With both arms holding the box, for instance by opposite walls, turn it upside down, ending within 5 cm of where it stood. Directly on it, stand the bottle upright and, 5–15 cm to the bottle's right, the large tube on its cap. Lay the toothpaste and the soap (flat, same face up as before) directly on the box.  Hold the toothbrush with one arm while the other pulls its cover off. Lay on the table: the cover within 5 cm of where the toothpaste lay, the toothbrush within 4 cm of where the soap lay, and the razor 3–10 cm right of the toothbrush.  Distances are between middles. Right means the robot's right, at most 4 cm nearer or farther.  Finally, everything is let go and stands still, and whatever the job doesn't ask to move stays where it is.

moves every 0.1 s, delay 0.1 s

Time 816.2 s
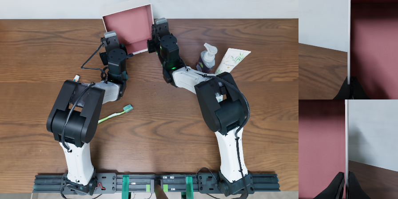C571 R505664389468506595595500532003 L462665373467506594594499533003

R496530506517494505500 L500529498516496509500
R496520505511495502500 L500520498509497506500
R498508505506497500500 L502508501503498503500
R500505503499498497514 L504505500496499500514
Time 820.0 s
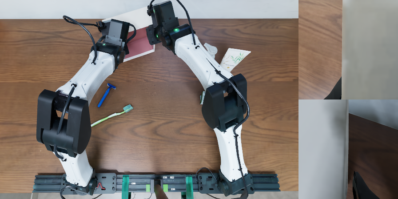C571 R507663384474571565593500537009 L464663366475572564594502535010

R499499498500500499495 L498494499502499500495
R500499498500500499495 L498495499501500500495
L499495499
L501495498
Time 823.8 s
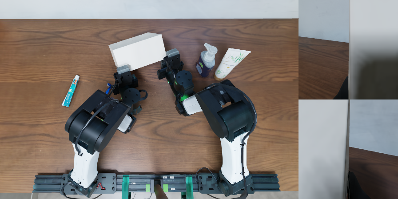C571 R514668362462502592592500538003 L471668344462503593593502538003

R502502501 L503502501
R502502501 L503501501
R502502501 L503501501
R502502501 L502501501
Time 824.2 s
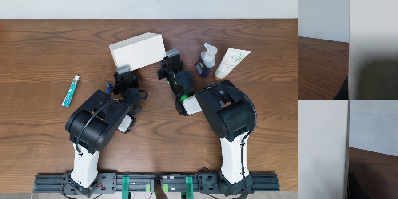C571 R514668362462502592592500538003 L471668344462503593593502538003

R502502501
R502502501
R502502501
R502502501
R501502501
R501502500
R502502499499501500514 L501501499500501500514
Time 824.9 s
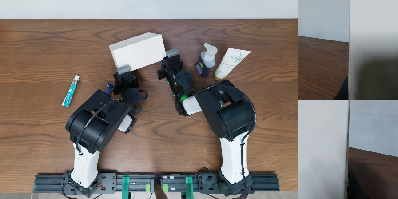C571 R514668362462502593593499538003 L471668344462503593593502538003

R502503498499500500505 L502501498500501500506
R501505492497498501514 L502506493498500499516
R499502486497496503511 L500510489497499498511
R500505479493495503508 L500516481493498497509
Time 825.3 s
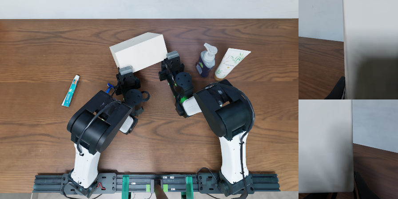C571 R517674361468508594594493532021 L475669343466504594594503534020

R499504475491493504500 L500521474489497495500
R497498473489492504500 L501517472489496491500
R495485475491492505500 L502505474492494486500
R493478478491492507500 L504502477493492484500
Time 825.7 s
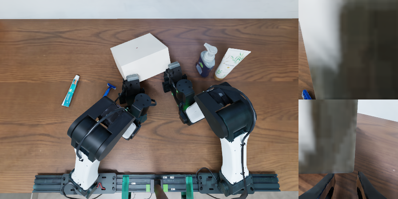C571 R523687351471531590594490533021 L480682333468527591595515529020

R492481479490492507500 L507503479493491483500
R491485479488492506500 L510501484493491481500
R491485480487492506500 L514497489494490479500
R489483482487493507500 L515495493493490478500
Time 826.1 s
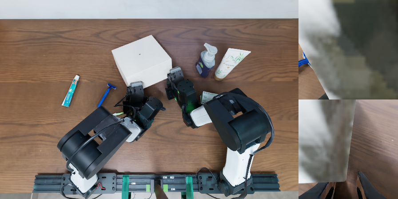C571 R526692344474549583593488536021 L482688325466546582594518529020

R488484484486493507500 L516496495492491478500
R488488485484494507500 L515497496491492478500
R487492486483495506500 L514499495489493480500
R488491483488496509500 L513497491494494483500
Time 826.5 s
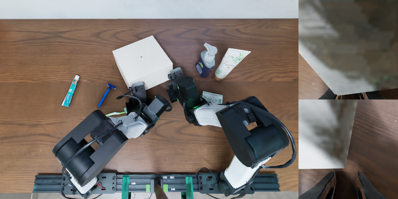C571 R528693339478565573591488539021 L486691321468563571594513531021

R489490479493496511500 L512495488499495486500
R491483476496496512500 L510486486501495490500
R491476474496496512500 L505478485502495493500
R489467479497496512500 L502467492504494494500
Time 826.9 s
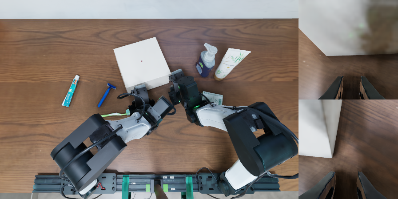C571 R532692332480571567591488540021 L490690314472570566595509531021

R486457485500497514500 L503459498507494493500
R482458494503497515500 L501467503507494494500
R480465498503497515500 L499477505507495495500
R481476497501497514500 L496486505506495497500
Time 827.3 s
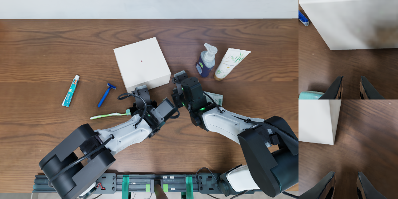C571 R533687330480571568591488540021 L492684313474569567595505532021

R481479498501497514500 L494488505505495498500
R480477499502497515500 L493488504505495498500
R480477499502497515500 L493488505505495498500
R482480499501497513500 L494489505504496499500
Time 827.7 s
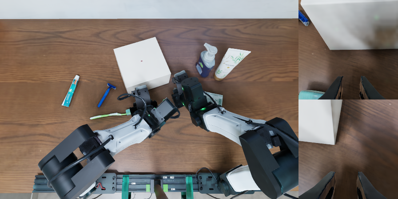C571 R532685330478570568591490540021 L492683313474569568594503533021

R486487498500498511500 L494492504503497500500
R490493498499498508500 L496496503
R493497499499499505500 L497497502
R496498499 L498499502
